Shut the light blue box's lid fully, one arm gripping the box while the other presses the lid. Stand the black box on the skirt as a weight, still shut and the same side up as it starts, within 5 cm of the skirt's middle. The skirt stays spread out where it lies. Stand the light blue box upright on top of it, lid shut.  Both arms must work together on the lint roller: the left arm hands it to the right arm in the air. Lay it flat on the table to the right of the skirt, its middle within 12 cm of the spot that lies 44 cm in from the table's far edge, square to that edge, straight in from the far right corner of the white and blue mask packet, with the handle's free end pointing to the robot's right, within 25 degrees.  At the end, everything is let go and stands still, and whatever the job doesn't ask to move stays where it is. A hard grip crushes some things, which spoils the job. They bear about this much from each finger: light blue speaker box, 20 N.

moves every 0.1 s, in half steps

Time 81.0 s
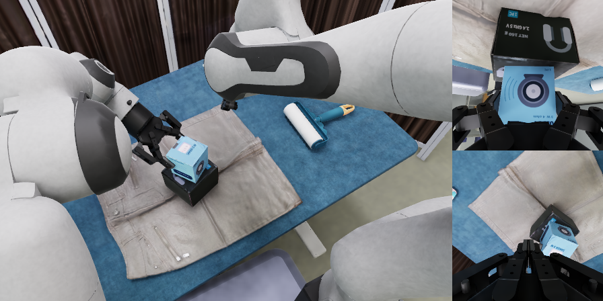C556 R498660387478597511488508401001e570559285 L470694376574557464544500590066e443588304

R495498504 L501504503
R497498505 L501504503
L501504503
L501504503
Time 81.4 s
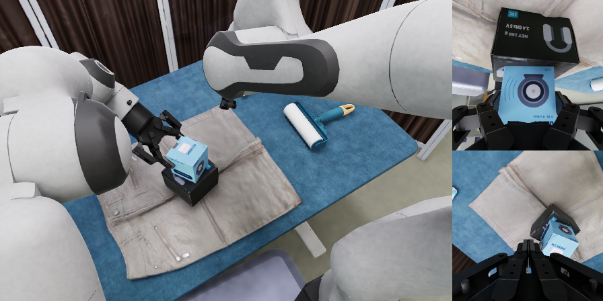C556 R497660388477597511488508401001e569559286 L470694376574557464544500590066e443588304

L501504503
L501504503
L501504503
L499504502500500500519
L498504503500500500519
L495504504500500500518
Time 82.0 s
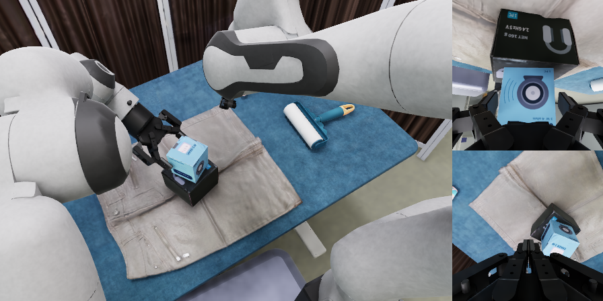C556 R497660388477597511488508401001e569559286 L470695376574557464544500590081e443589304

L495502504500500500507
L488494505
L483486506
L469480509
